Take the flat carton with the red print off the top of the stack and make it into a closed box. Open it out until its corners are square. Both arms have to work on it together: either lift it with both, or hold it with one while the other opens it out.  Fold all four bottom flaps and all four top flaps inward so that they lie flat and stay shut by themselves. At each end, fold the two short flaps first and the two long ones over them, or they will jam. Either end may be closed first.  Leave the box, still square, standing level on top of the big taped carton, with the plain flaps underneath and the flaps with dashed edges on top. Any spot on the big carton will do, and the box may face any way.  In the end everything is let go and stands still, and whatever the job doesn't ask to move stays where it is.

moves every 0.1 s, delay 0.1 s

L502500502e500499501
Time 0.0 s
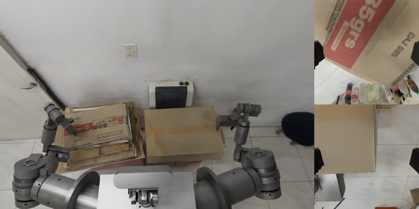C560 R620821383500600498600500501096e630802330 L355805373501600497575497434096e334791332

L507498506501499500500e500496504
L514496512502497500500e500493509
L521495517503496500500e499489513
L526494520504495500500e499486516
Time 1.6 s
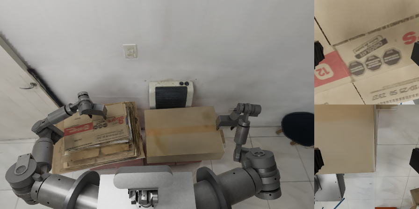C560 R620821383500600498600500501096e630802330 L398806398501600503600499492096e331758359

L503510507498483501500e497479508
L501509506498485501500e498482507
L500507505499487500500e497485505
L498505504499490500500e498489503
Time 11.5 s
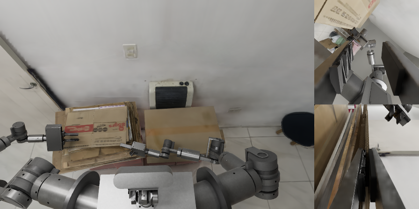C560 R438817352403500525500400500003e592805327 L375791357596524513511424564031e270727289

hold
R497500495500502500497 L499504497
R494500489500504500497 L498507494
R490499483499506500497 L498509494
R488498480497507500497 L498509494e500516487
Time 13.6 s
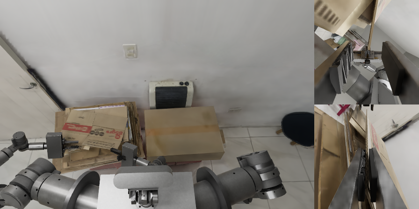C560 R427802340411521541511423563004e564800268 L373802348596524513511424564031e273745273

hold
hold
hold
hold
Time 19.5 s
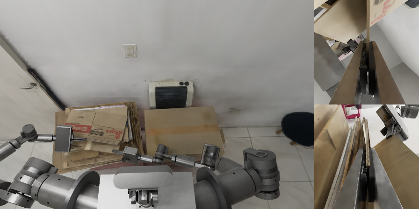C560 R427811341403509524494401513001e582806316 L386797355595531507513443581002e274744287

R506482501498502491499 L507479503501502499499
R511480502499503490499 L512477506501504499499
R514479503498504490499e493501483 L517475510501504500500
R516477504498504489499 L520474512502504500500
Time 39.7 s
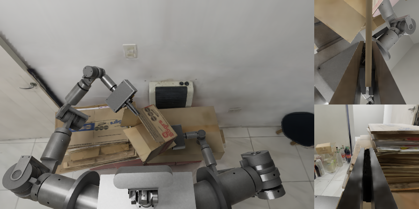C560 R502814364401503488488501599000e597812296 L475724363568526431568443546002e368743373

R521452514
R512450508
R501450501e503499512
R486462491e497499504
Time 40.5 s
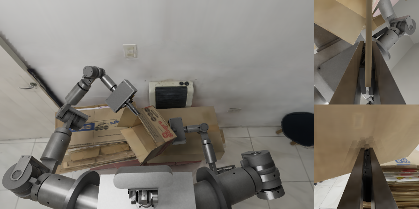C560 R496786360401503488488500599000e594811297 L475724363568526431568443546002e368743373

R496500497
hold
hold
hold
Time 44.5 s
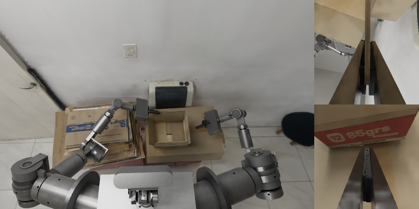C560 R572827388429571497497500600000e651801319 L504809411595532497497518598002e394786341

L500516511
L500513509
L500506505
hold
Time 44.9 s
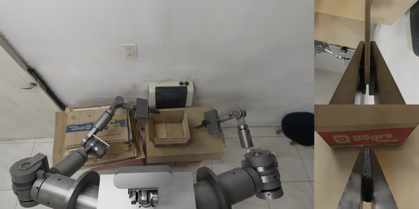C560 R572827388429571497497500600000e650801319 L504815414595532497497518598002e396783344

hold
hold
R495481497500500496500
R489461495500500492500
R483456494501500490500
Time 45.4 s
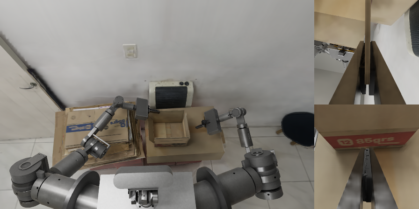C560 R570819386434575497497501600000e648800324 L504815414595532497497518598002e396783344

R479459493501500490500
R468473489501500491500
R459485486501500491500
R456495483500499491500
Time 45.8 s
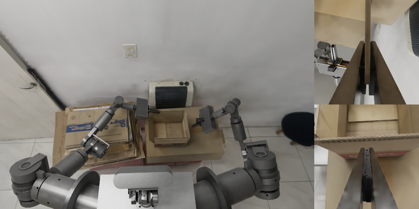C560 R558807381446584498498501600000e637798336 L504815414595532497497518598002e396783344

R456501482500499492500
R466517481501499495500e481506499
R476531479e498512482
R489524474
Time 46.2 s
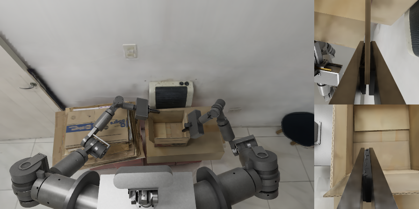C560 R544812374453588499497500600000e627799339 L504815414595532497497518598002e396783344

R496511470
R499504471
R500502471
R504488492 L500500500500500500521
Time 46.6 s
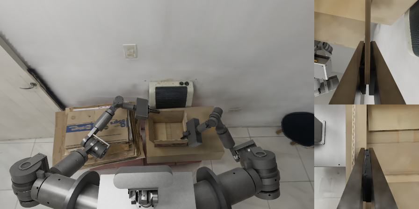C560 R543817360453588499497500600000e628802333 L504815414595532497497518598002e396783344

R507475513 L500500500500500500521
R512474523 L489485500500500500508
R517479524 L477469500501500501500
R524489523 L467481490504504511492
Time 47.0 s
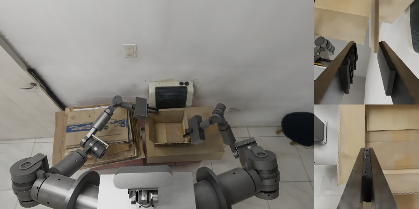C560 R548807367453588498497500600000e629800337 L499808414595532497497517598022e392784345

R528498522 L462496480507508520492e469502508
R530502522 L462502476508509522490e472497510
R530502522 L463505475508509523492
R527507523 L471510474508509524500
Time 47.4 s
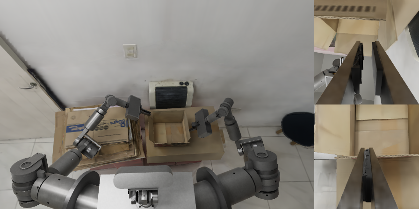C560 R558807376453588498497500600000e636797339 L486807405581558491505509599008e383785346

R525511523 L477514473509509524500
R514521520 L486519471509509523494
R503529518 L492523470508509523494
R490530510 L506526472506507519500
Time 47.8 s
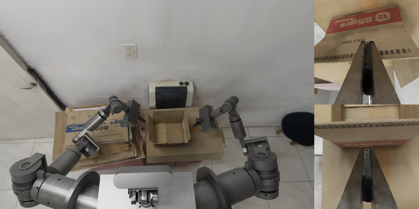C560 R565816387453588499497500600000e641796338 L477816390549587490518502598000e385781349

R481528505 L518528474505506515500
R472515501 L529516485503503508500
R466502499 L538501496
R465499500e479500511 L539498499
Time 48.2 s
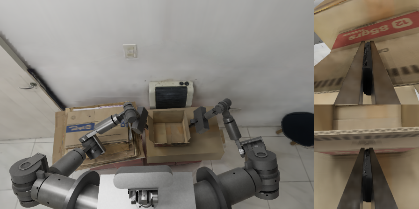C560 R554822387453588499497500600000e635798337 L489823384537593491523500597000e397777348

R467502500e480500509 L538500499
R472509500 L534506499
R474514500 L530511499
R480518499 L523517499
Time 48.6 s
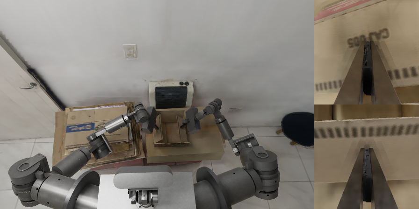C560 R542826387453588499497500600000e627799339 L503826385537593492522500597000e409771347

R485520499 L518521499
R491519499 L511521499e508494499
R495517499 L506519499e503495502
R498510499 L501511502
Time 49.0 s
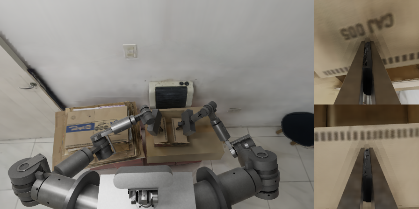C560 R537833387453588499497500600000e625801337 L509833385537593491523500597000e414769346

R500503499 L500503500
L500500500
hold
hold
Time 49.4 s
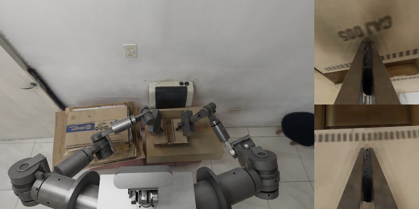C560 R537834387453588499497500600000e624800338 L509835385537593492523500597000e415768346

R497481510 L503481489500502500500
R493462521 L507462479500503500500
R491457529 L508458474500503499500
R491459531 L508459470500504499500
R492460533 L507461468500504500500e502491505
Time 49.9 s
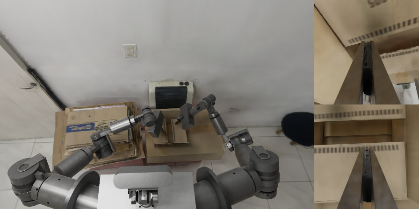C560 R534818397453588498497500600000e617793349 L512818374536593489528500596000e415767347

R492461535 L507463466500503500500e504491504
R494473541 L504476461
R496484547 L504487454500502500500
R499505542 L502508455
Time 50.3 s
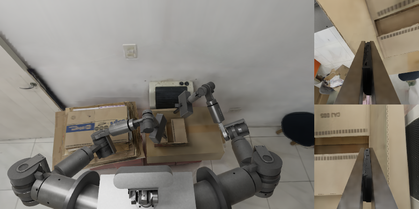C560 R531808412453588498497500600000e611784360 L515808359536593488531500595000e416767346

R500522536 L501525459
R500538521 L499539473e495532473
R500546509 L499548485e494531472
R500523483 L500524512
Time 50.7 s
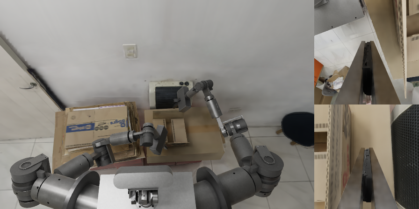C560 R531819425453588499497500600000e608780363 L516819346536593488532500595000e416775339

R500497461 L499499537
R501495457 L500492547
R500500457 L500496547
R500511462 L500506542
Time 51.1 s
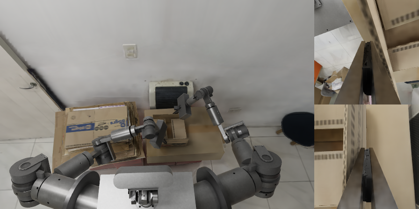C560 R531821410453588499497500600000e612788355 L515822360535593488532501595000e416773341

R500519468 L500515537
R501522477 L500521526
R501523484 L499522517
R501520490 L499520509e498497503
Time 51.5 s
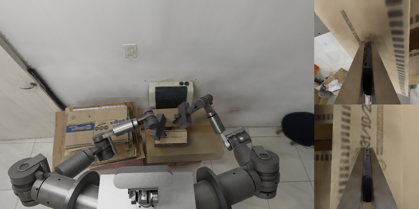C560 R531829398453588499497500600000e617796346 L514830374536593488532500595000e418768344

R500518495 L500519504e497498503
R500510498 L499511503
R500503499 L499502501
R504486500500500500514 L496486501500500500514
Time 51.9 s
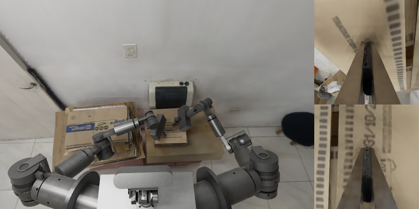C560 R532834396453588499497500600000e618797344 L514834375535593488532500595000e416767345

R509471500500500500507 L493472501500500500507
R520466502500501500509 L484466504500499499509
R529467501500501500510 L475464505500499499509
R533468502500500500517 L472465506500500500517e472496520
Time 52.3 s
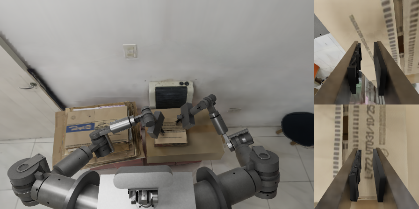C560 R540821396453588498497501600016e622795347 L508821376536593488531501595017e411766350

R533467502500500500513 L472465506501500500514e475494519
R519481502 L484481505
R505495502 L497496502
hold
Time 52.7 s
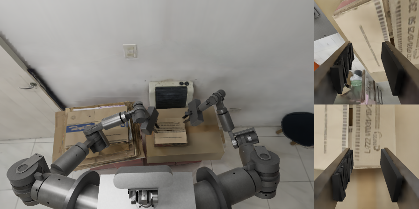C560 R548813397453588498497501600030e627792349 L501812377536593488532500595030e403765354

hold
hold
hold
hold
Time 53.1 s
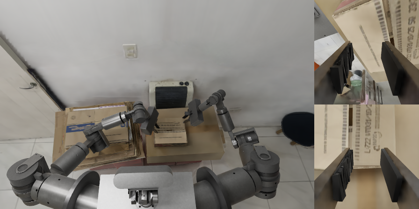C560 R548813397453588498497501600030e627792349 L501812377536593488531500595030e403765354

hold
hold
hold
hold
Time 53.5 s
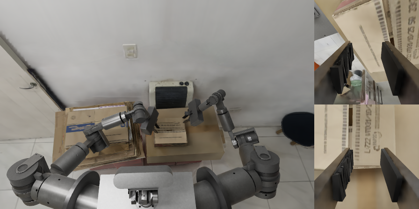C560 R548813397453588498497501600030e627792349 L501812377536593488531500595030e403765354

hold
hold
hold
hold
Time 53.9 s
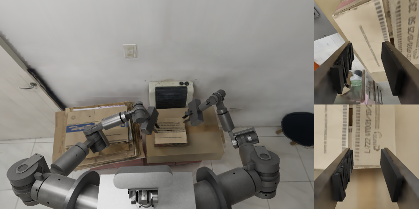C560 R548813397453588498497501600030e627792349 L501812377536593488531500595030e403765354

done
